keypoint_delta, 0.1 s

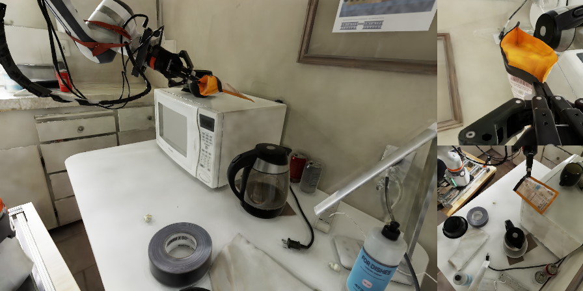R -64 79 727, 91 38 -18, -37 92 8, 4. Camera 483, 3 39 92, 100 -7 0

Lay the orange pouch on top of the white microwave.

R504497547497504497500495496
